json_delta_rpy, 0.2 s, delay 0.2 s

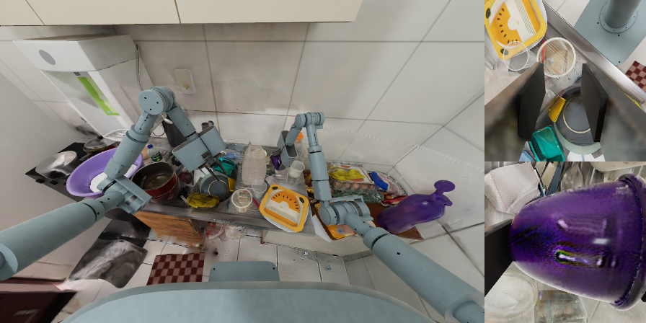R 648 -208 117, 22 2 -98, 97 7 22, 78. L 450 90 259, -16 -39 -91, -56 80 -24, 32. Base. Camera 122 1 680, 69 0 -73, -1 -100 -1

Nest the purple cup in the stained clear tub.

{"right": {"position": {"x": -0.9, "y": 2.8, "z": 33.2}, "rotation": {"roll": 5.3, "pitch": -7.0, "yaw": 4.1}, "grip": 0.82}}
